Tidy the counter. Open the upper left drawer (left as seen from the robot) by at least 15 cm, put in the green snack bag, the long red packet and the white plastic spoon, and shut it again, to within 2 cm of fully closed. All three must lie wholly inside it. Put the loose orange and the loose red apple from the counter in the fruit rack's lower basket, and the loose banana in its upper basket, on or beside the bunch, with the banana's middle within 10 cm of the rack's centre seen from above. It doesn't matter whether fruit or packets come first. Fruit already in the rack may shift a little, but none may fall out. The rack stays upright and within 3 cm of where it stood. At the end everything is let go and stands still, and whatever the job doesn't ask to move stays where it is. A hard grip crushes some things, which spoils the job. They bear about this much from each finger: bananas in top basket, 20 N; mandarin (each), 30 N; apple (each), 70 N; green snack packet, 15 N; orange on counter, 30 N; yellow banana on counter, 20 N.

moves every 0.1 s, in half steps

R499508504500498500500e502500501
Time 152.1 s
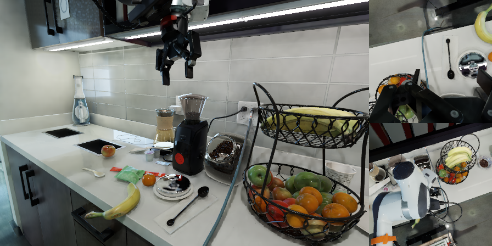C513 R496502369506597477432521570088e399431308

R495532516502492501500e502500504
R490568535505484504500e505500509
R481610554508474506500e509500515
R466648567510466510500e511500519
R449676569513462513500e513502523
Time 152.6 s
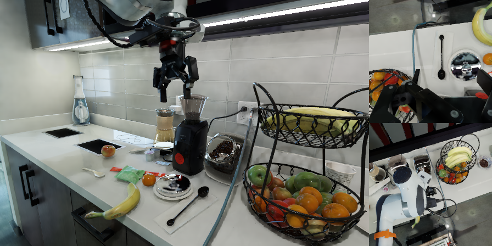C513 R493518376507598481423517562088e401431310

R433694564515460514500e512502524
R417702552517458513500e512502524
R404700537519460512500e510502523
R395692518517462511500e509502522
R392674500517464508500e507502518
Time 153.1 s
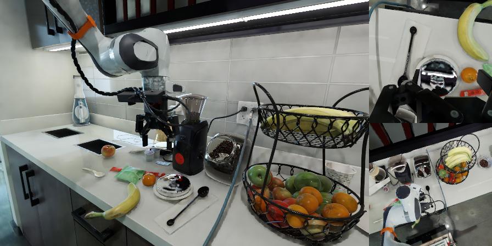C513 R478557385502600491409506542088e404432316

R395654485515468507500e505502516
R401630474514472505500e505502514
R415602470512478504500e503502510
R434574472510482503500e500500507
R455544480509488502500e498500503
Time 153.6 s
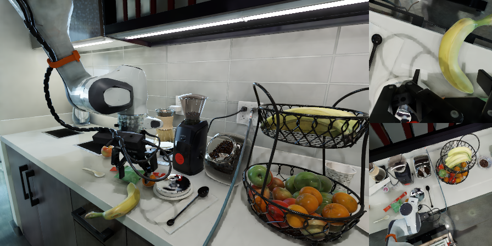C513 R461581380500600497404501527088e406433320

R476520492506492499500e496500499
R491504498504496498500
hold
R502496501
R503496500
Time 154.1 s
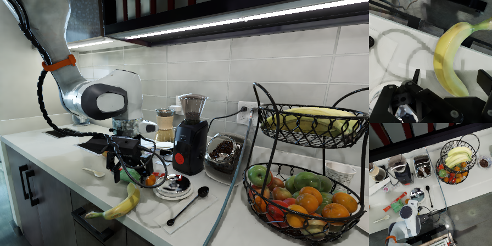C513 R459583380500600498403501526088e406433320

R503496500
hold
hold
R498496499
R497496500
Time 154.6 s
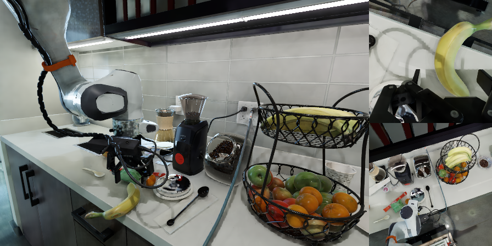C513 R459583380501600499403501525088e406433320

R497496500
R497496500
R498496499
hold
hold
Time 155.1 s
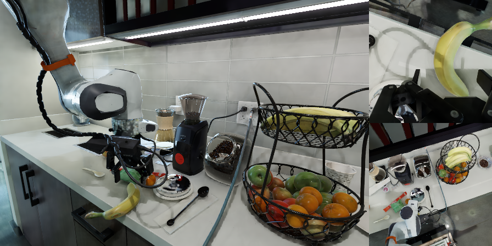C513 R459582380501600499403501525088e406433320

hold
hold
hold
hold
R500528500500500500478
R500554500500500500478
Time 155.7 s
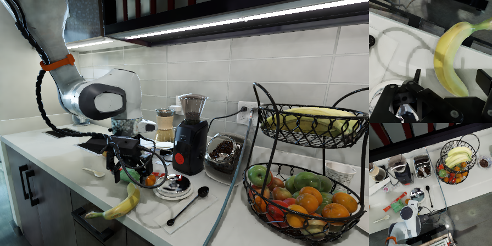C513 R459583379501600500403501525081e406433321

R502580501500500500481
R502600504499500502490
R504596505
R505588506
R508562509
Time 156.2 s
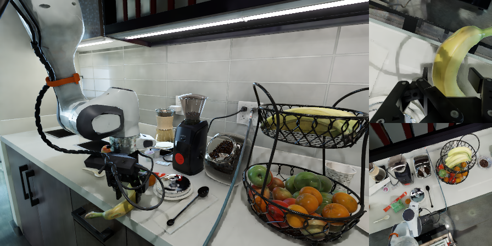C513 R457595378501600500403501525066e414436329

R511538511
R513522513
R513514513
R513512513499500502472
R511514511499500502472
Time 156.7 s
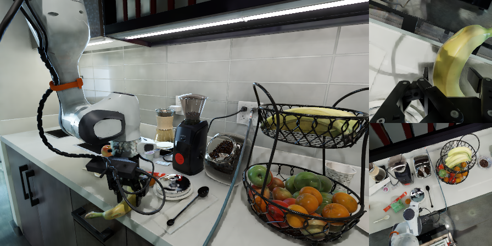C513 R458597379501600500403501525059e417437332

R508514509499500502474
R505512506499500502484
R502510504499500502493
R499506502
R497504500
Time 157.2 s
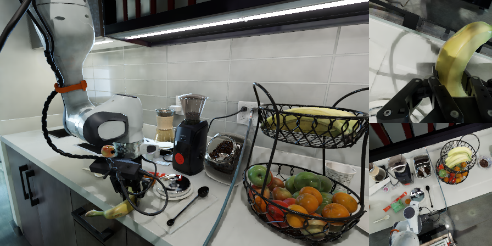C513 R459599380500600500403500525038e418438333

hold
R497490500
R497476500
R497438500
R497402498
R498404496
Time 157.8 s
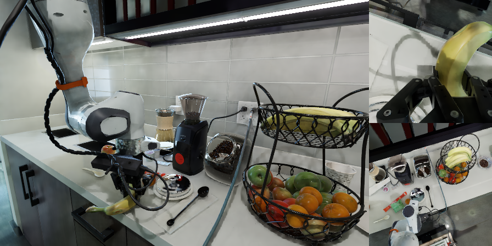C513 R460595381499600499403500525038e417437332

R496418492
R493444487
R489464484
R486476482
R486478482
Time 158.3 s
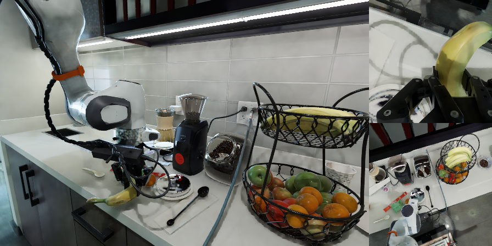C513 R460589381499600499403500525038e412435327

R491476485
R496476492
R500480497
R502488501
R502496501
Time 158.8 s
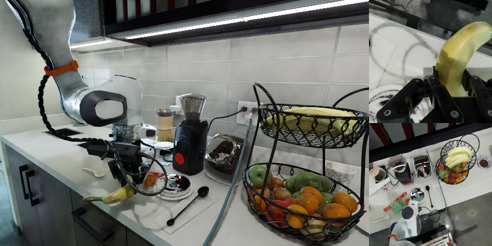C513 R459586379500600499403500525038e408433323

hold
R502506504
R502506504
R502506504
R502506504
R502506504
R502506504
R502506504
R504504505
R504502505
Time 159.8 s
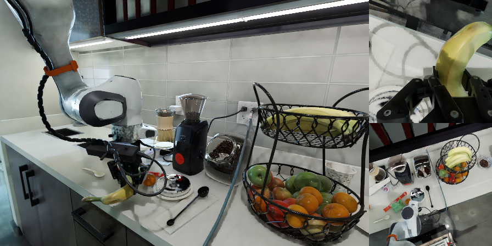C513 R458586379500600499403500525038e408433323

R505500506
R504500505
R502500504
hold
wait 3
R526464490503514500500
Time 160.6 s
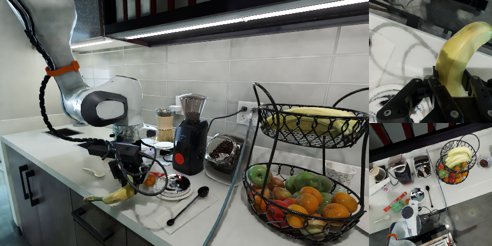C513 R459586380500600499403500525038e409434324

R550430481506530499500
R573398468507542500500
R581374457508548499500
R579364453510550500500
R574362453510552500500
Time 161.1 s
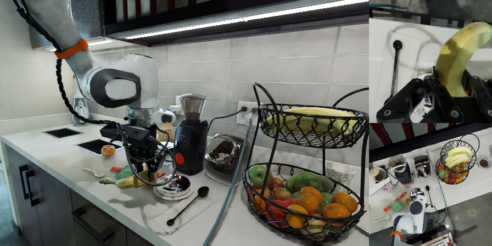C513 R474570376501600505412498548038e403432315

R569366452509552502500
R568370454509554502500
R570372455508554503500
R570374455508554503500
R573376455508552503500
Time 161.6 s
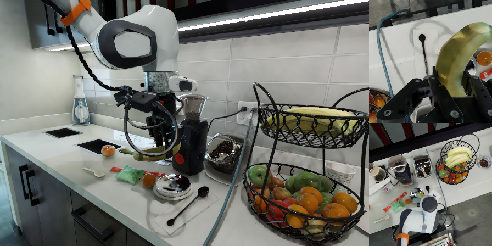C513 R489547369503599511432494573038e395431306

R574378456508552503500
R574378456509554505500
R574378456509554505500
R574380456509554505500
R577380456508554506500
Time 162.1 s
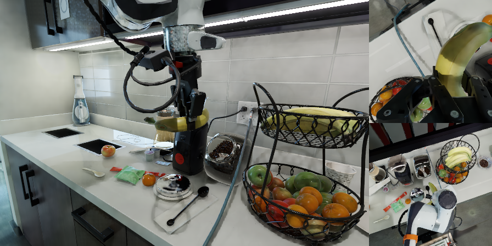C513 R504525363507598516458488590038e394431304

R577380456508554506500
R579382457506554505500
R587388459506554505500
R595394462507554508500
R607410469507554508500
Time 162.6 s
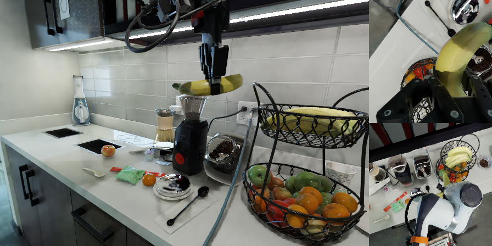C513 R519503356513597520488482598038e396431305

R618422475507552508500
R618444485507548508500
R616462491505542506500
R603474494504536508500
R602486498502534507500
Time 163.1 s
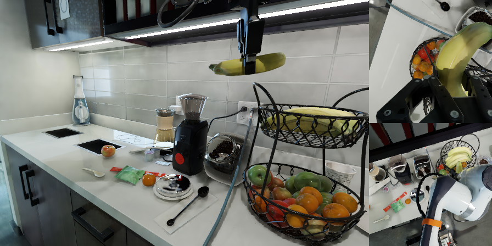C513 R536493355517596522511476597038e408432310

R604490499504532505500
R606494501504532505500
R609500503504532505500
R610502504504530505500
R584504499502524504500
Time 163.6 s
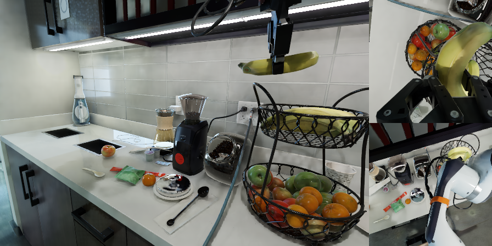C513 R553492358520595523526472592038e422436316

R586504500502524504500
R588504500502524504500
R571500496502520504500
R574508496500520503500
R575516497500522503500
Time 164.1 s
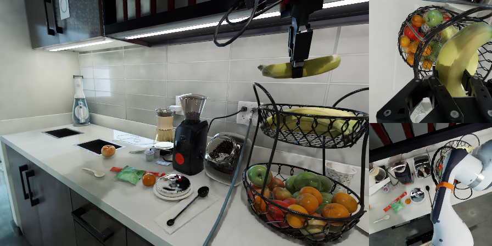C513 R567494361523595523536470588038e434442321

R570530498500520503500
R564544499500518503500
R549544495500514503500
R539536492500512500500
R531538489500510500500
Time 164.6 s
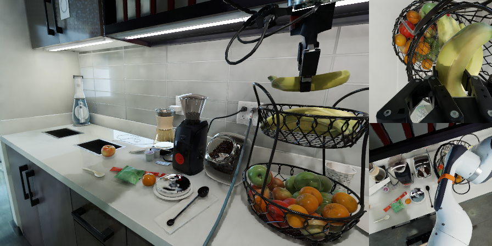C513 R574502363522595523541470586038e441447324

R526540490498510499500
R523544490498508499500
R520544490500508497500
R514534488501508498500
R509530489501508498500
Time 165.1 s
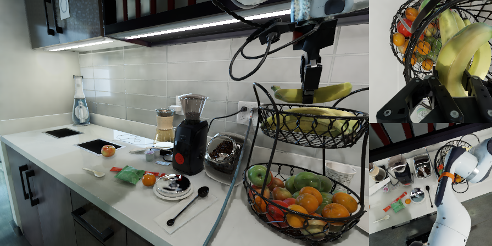C513 R577509364522595522542470586038e444449325

R506524489500506500500
R506522489
R506524489
R507524490
R506526492
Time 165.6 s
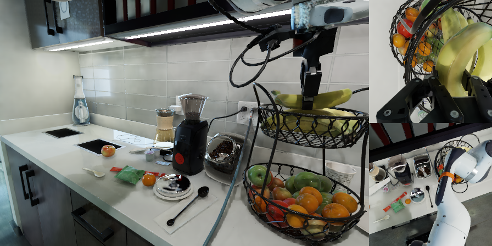C513 R577512364522595522543470585038e445449325

R505522491
R505516491
R503510490
R503506490500504497514
R503504490500504497514
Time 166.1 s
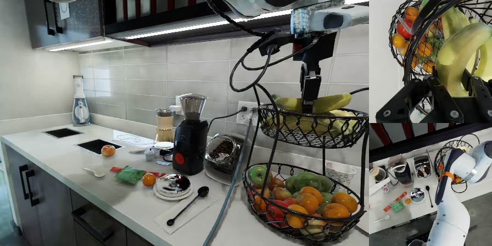C513 R578514364522595522543470585044e445450326

R501504488500504497512
R497506490
R495506491
R495502491
R493498492
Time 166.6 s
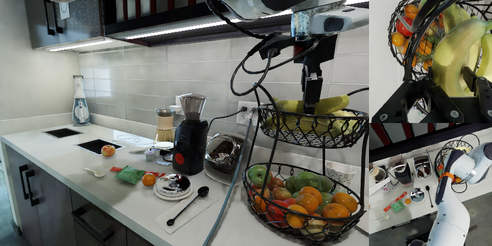C513 R579515363524595522544469585052e445449326

R494496495
R495496496
hold
hold
hold
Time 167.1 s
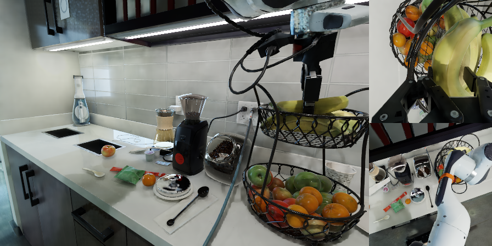C513 R578514363523595522544469584052e444449325

hold
hold
R500490500
R501480498
R500472497
R498464496
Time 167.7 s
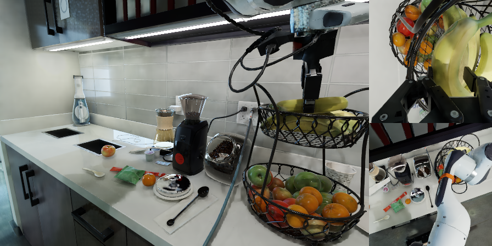C513 R578513363524594523544469584052e443448325

R493438492
R490416490
R481408488
R477410487496500505500
R463432486495500506500
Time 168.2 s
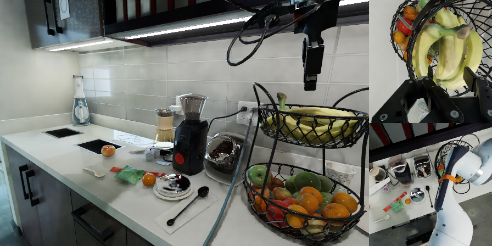C513 R575499361525594523544468584052e440446323

R454450487495500506500
R453472489495500506500
R453488492495500506500
R432500490494500508500
R411504487493500510500
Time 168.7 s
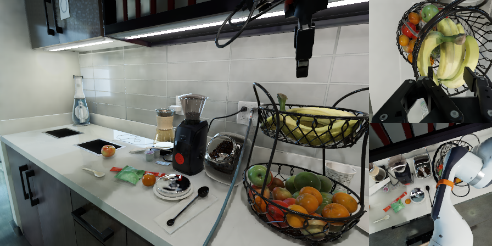C513 R568493361524595522545470584052e434442322

R394504487493502510500
R411502487495500506500
R407504489495500506500
R405508490495500506500
R402512493495502506500
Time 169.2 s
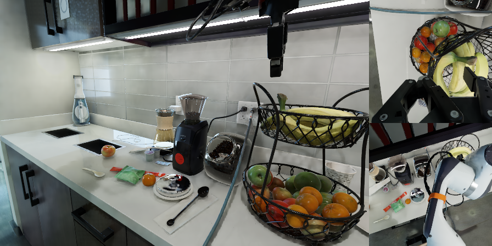C513 R554494360520596519547474584052e424437318

R399520500496500505500
R398526508495498504500
R407528509
R414538517494496501500
R419546523494496501500
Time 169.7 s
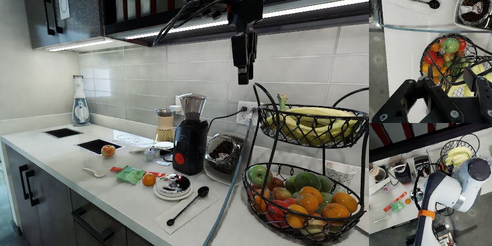C513 R536499362515597517548478585052e411433313

R426548524493496502500
R439546524494496501500
R450542522494496501500
R454546527494494501521
R453554532494494501520
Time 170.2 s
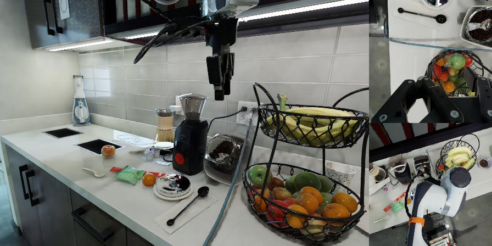C513 R524510367512598515546481587058e406432311

R451560538494494501518
R465542526496496499509
R464542528494494498500
R461544528494494498500
R454552533494494501500
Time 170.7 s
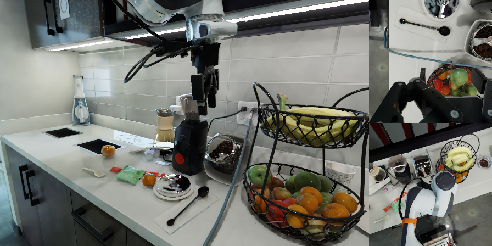C513 R516521373510599513543485589072e404432311

R465538526496494499500
R466540527496494499500
R465544529496494499500
R459552534494494501500
R469538527496496499500
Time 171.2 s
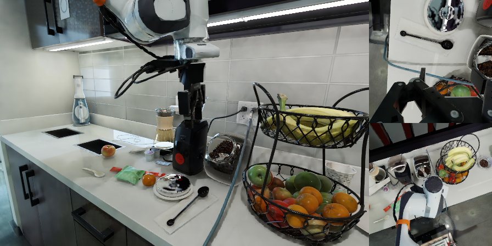C513 R507531379507599511540487591072e404432312

R470542530493494500500
R470548532493494500500
R464558540494494501500
R476546532496496499500
R476550535494494501500
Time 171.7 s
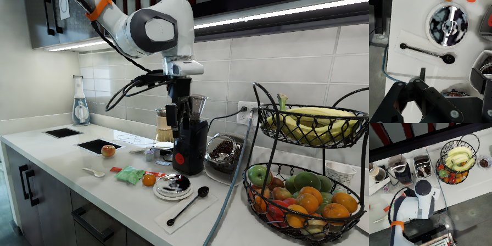C513 R499540385506599509537490592072e404432314

R475554536494494501500
R468562541493494502500
R479550534494494501500
R479552537494494501500
R477556540494494501500
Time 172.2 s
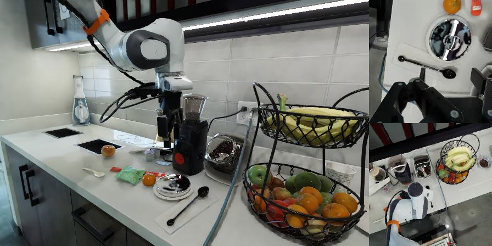C513 R491550390503600506533493594072e406432317

R469564544494494501500
R479550537494494501500
R476552537494494501500
R475556542496494502500
R467564546496494502500
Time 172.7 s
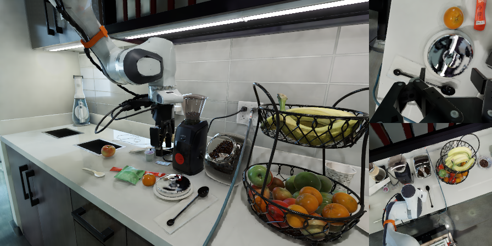C513 R483560396502600504530496595072e409433322

R478552539496496502500
R474552540494494501500
R473554545494492501500
R467556550496490502500
R470552545496492502500
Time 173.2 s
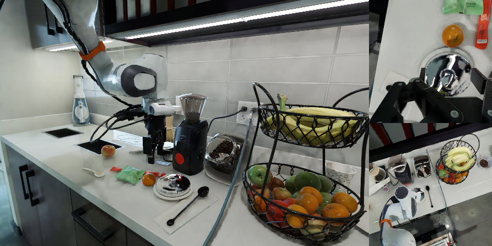C513 R475570403500600502526499597072e412435328

R478544539497492500500
R486534535497494500500
R490528533498494499500
R490524533498494499500
R491522531
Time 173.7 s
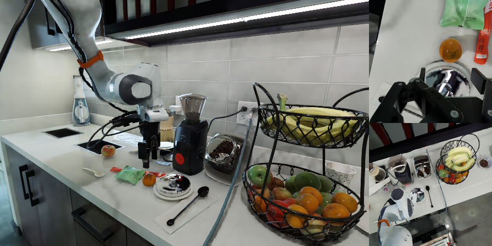C513 R470576407500600500522500598072e415437332

R492520530498494499500
R496518528
R498516526
R500516526499496502500
R500516526
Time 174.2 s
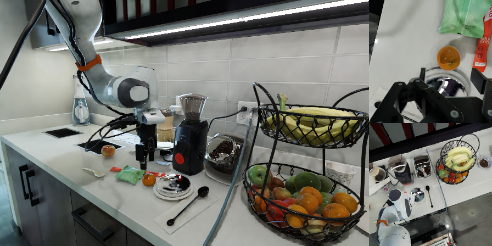C513 R467578408500600500520500598072e415437334

R503512525
R506510525
R510506523
R511504521
R511504521
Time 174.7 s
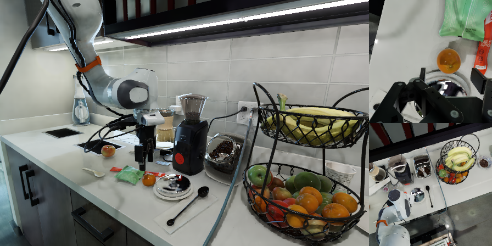C513 R466579409499600500519501598072e416438335

R511504521
R511504519
R510504513
R506502505
hold
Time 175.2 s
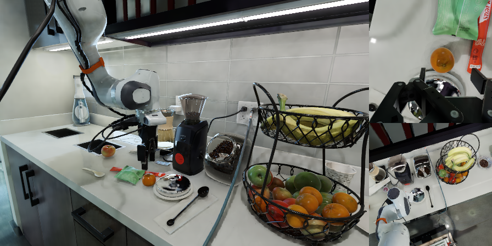C513 R468580412499600500519500598072e417439336

R501498496
R499496494
R496496495
R496496495
R496496495
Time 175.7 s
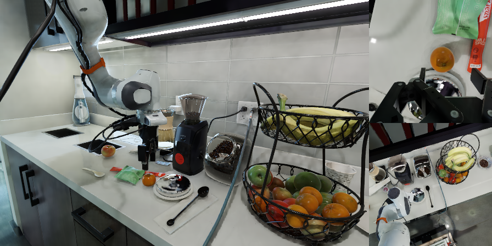C513 R468580412499600500519500598072e418439337

R498496496
R498496496
R500496497
R498496499
R498496499
R498524499
R498554499
R498582499
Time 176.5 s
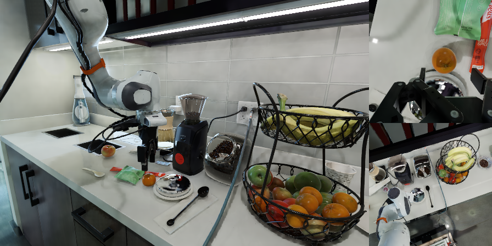C513 R467582411499600499519502598072e419440338

R500606500
R502604504
R505592504
R506562505
R510538507
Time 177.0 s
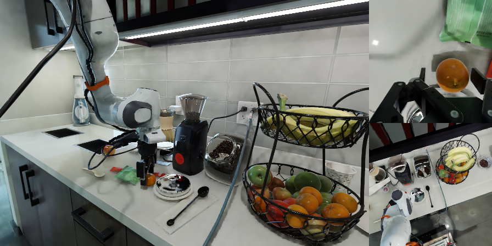C513 R466596410497600498519503598072e424445344

R510520510
R511512511504500495500
R510512510504500495476
R510514507504500495476
R506514505502500497478
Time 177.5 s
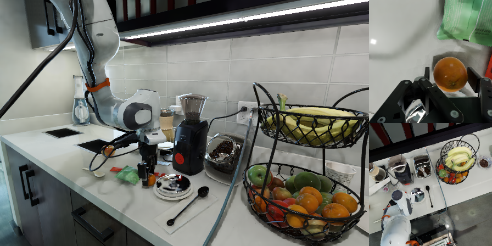C513 R467596411499600499519501598056e425446345

R502512504501500498488
R502508501
R502506501
R502504501
R499502502
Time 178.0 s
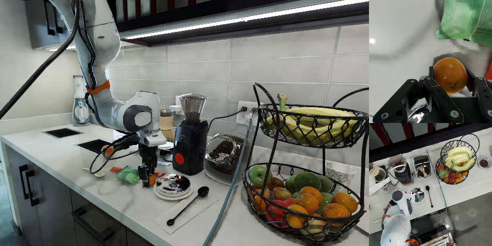C513 R468598411500600499519501598048e425446346

R499488502
R499474502
R500436500
R498400499
R495404494
